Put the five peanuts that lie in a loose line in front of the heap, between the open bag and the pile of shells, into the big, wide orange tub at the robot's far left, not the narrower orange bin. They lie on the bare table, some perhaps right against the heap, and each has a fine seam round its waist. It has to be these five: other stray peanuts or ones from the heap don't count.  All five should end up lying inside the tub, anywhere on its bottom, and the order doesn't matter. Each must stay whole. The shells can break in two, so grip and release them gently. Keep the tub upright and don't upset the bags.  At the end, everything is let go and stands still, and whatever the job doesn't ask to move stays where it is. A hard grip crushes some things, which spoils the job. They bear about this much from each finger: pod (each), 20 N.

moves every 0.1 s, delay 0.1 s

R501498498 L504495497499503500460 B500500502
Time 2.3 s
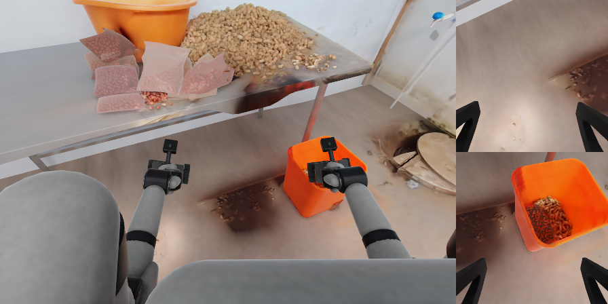C547 R585662380512569572598481502089e575607264 L446663379491569572599517497089e455607263

R502498495 L507491493498506500460
R504496493 L512485490497511500460
R506498489 L514484486496513500472
R509497486 L517484481495516500488
R509495487 L520481480494518501500
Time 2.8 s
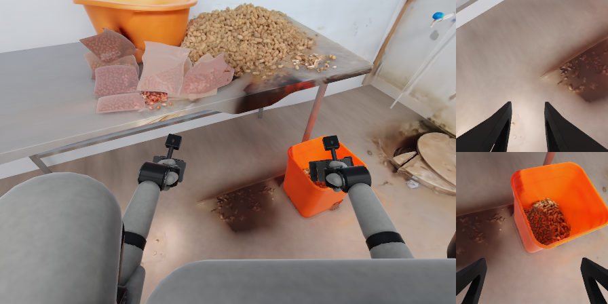C547 R587659379513568573598480502089e576607262 L452655376502571570597516481028e449605260

R509494486 L524478478494520502500
R509494484 L526476478494521503500
R510493482 L529475476493523504500
R510493482 L530473476493523505500
R511492482 L531471476493524506500
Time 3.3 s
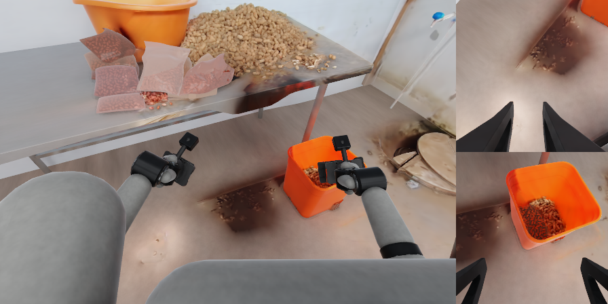C547 R591653373513567573598480501089e580608256 L467645364523580556583514446026e434596258

R510492482 L533473475493525507500
R511491482 L535474474493526508500
R511491482 L535474475494525509500
R511491481 L536475477494525511500
R510491481 L537476478495525512500
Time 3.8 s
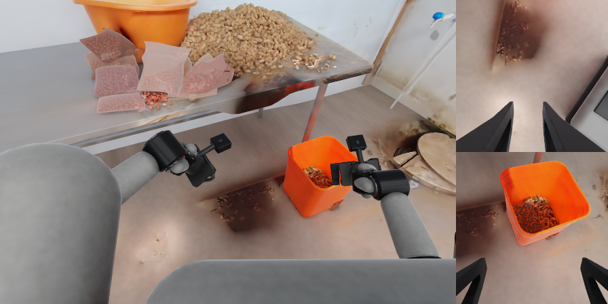C547 R597647366513567573598480501089e583608249 L487634349533590529549511413026e425579268

R509491482 L538477481496524512500
R509492483 L539478483497523512500
R508493483 L543480482497522511500
R509493483 L543481484498522511500
R507493485 L540485485499520511500
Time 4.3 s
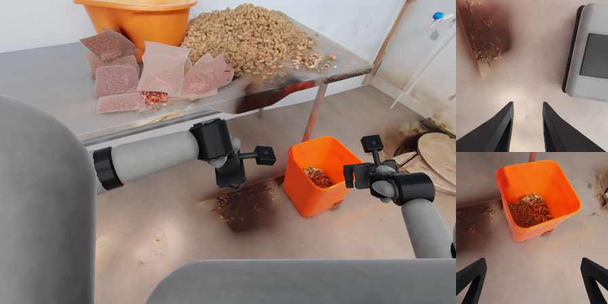C547 R602641359513568573598480501089e586607242 L506627336520598507507506400026e431561286

R506494486 L539487485499519510500
R505495487 L535490487499517510500
R505497488 L532492488499515509500
R503498490 L526493491500512507500
R502498492 L522494492500510505500
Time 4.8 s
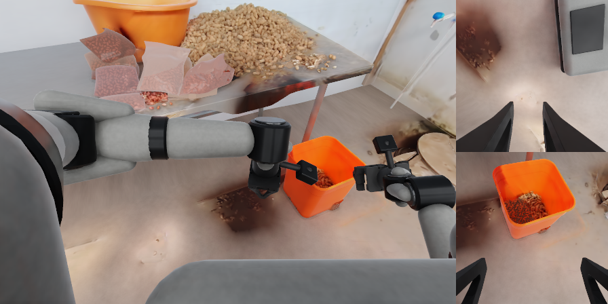C547 R606637354513568573598480501089e588606238 L522623328504600500478500402026e447550299

R501500494 L512497497500505503500
R500502496 L506498500e508493503
R498503497 Le503495501
R499503497
R498503497 L503500500
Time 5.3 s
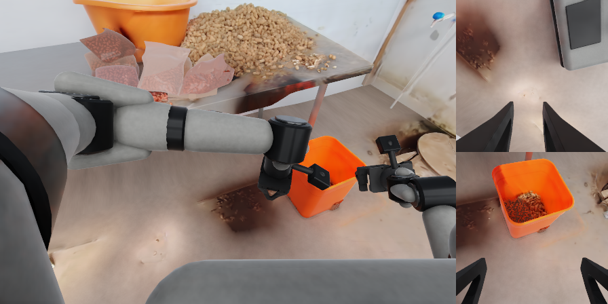C547 R607636353513568572598480501089e588606237 L526622326499600499473499404026e453546302

R498503497 L503500500
R499502497 L503500500
hold
hold
hold
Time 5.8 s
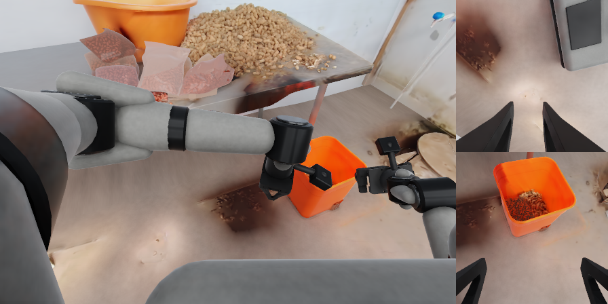C547 R606637353512568572598481501089e588606237 L527622326500600499472499404026e453545302

hold
R500493500e500493500 L500493500e500493500
R500486500e500486500 L500486500e500486500
R500479500e500480500 L500480500e500480500
R500477501e500478501 L500477500e500478500
R500477501e500477501 L500477500e500477500
R500477501e500477501 L500477500e500477500
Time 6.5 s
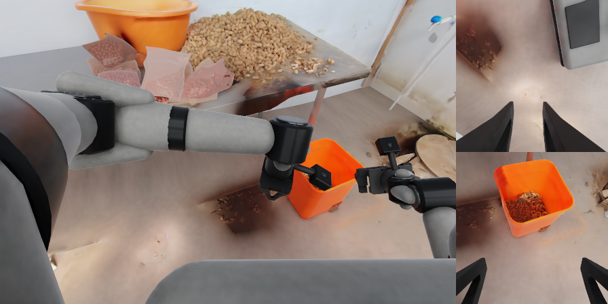C547 R607635354512569572598481502089e589604238 L527620328500600499472499404026e454544303

R500476501e500477501 L500477500e500477500
R501477501e500477501 L500477500e500477500
R500477501e500477500 L500477500e500477500
R500477501e500477500 L500477500e500477500
R500477501e500477500 L500477500e500477500
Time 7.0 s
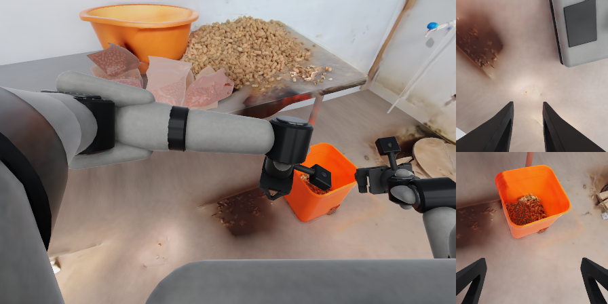C546 R606634355512569572598481501089e587604239 L526619329500600499472499404026e453543305

R501477500e500477500 L500477500e500477500
R501477501e500478500 L500477500e500477500
R500477501e500478501 L500477500e500477500
R501477501e500477500 L500477500e500478500
R501477500e500477500 L500477500e500477500
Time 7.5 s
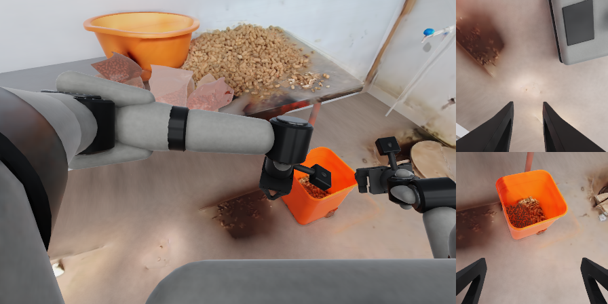C546 R608631357512569572598481501089e590600241 L529616331500600500472500404026e455540306

R500477500e500477500 L500477500e500477500
R500477501e500477500 L500477500e500477500
R501477501e500477501 L500477500e500477500
R501477501e500477500 L500476499e500477500
R500477501e500478500 L500477500e500477500
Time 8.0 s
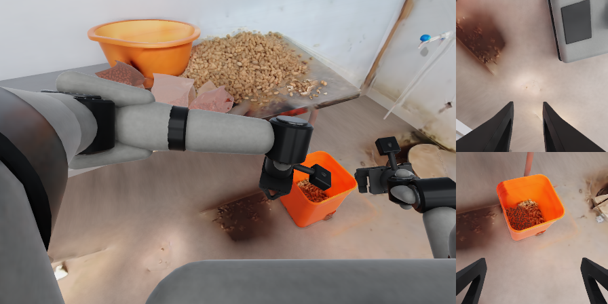C546 R607631357512569572598481501089e588600241 L527616331500600500472500404026e454540307

R500477501e500478500 L500477499e500477500
R500477500e500477500 L500477500e500477500
R500477500e500477500 L500476500e500477500
R501477501e500477500 L500477500e500477500
R501477501e500477501 L500477499e500477500
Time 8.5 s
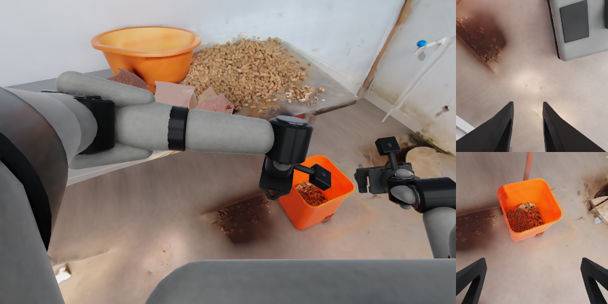C547 R607634353513569572598481501089e588604238 L527620328500600500471500404026e454544304

R500483501e500483500 L500483499e500484500
R500490500e500491500 L500490500e500490500
R500496500e500496500 L500496499e500496500
R501498500e500498500 L500497499e500498500
R501498501e500498501 L500497500e500498500
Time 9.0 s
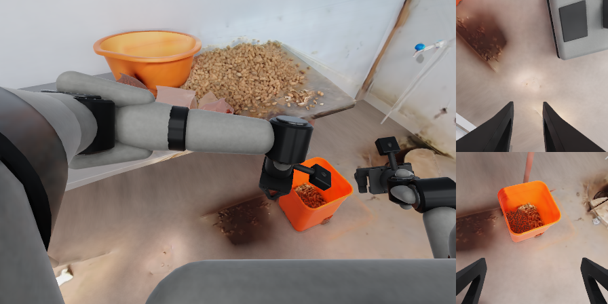C546 R606632349512569572598481501089e587602234 L526618323500600500472500404026e452542299

R501497501e500498501 L500498500e500498500
R501498500 L499498499
L500498499
R501498500 L499498500
R501498501
R501498500
R500498500
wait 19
B505501498
B510503497
B514504495
B517506495
B518507494
B518507494
B518507494
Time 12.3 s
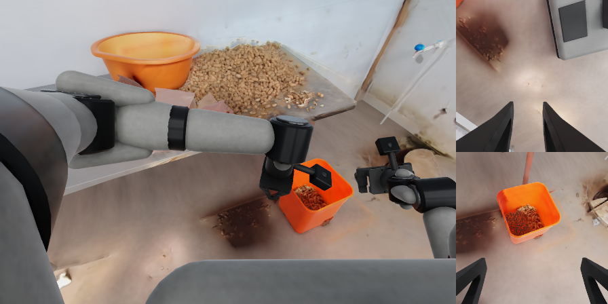C546 R606635356513569572598481500089e586604241 L526620331500600500470500404026e452544308

B518507494
B518507494
B519507494
B519507494
B519507494
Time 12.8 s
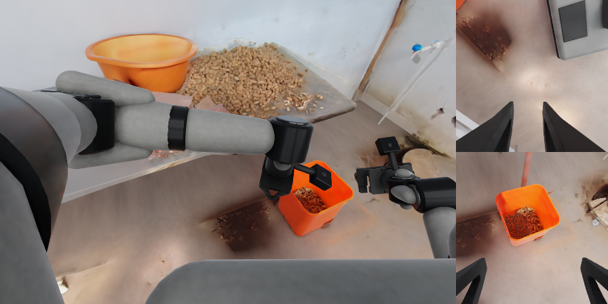C546 R608630358512569572598481502089e590600242 L529616332500600500472500404026e455540307

B519506494
B518506494
B518506494
B518507494
B518507494
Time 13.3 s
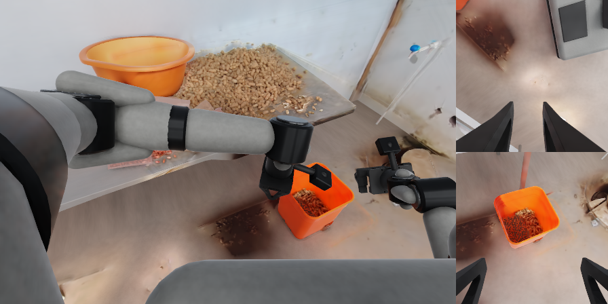C546 R606629358512569572598481501089e587599242 L526615332500600500471500404026e452538307

B518507494
B518507494
B518507494
B518507494
B519507493
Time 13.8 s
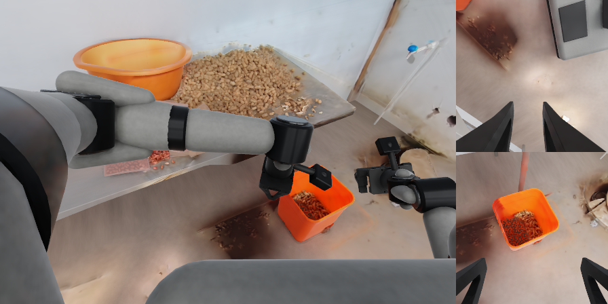C546 R609632358513569572598481500089e589602243 L529617333500600500470500404026e455541310

B519507494
B519507494
B518507494
B518507494
B518507494
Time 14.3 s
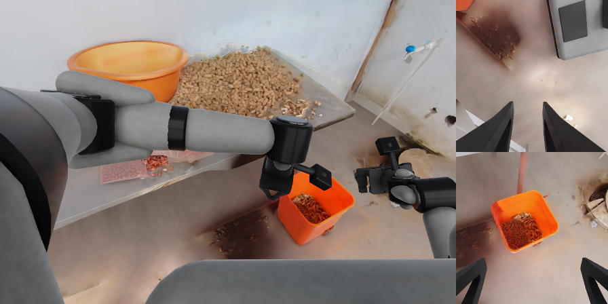C546 R602632354513569572598481500089e582601239 L522617329500600500471500404026e448541305

B518506494
B518506494
B518506494
B518507493
B518507494
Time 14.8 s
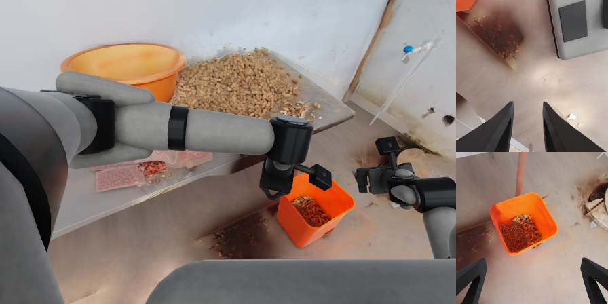C546 R606633356513569572598481500089e586603241 L527618331500600500470500404026e453542307

B519507494
B519507494
B519507494
B518507494
B518507493
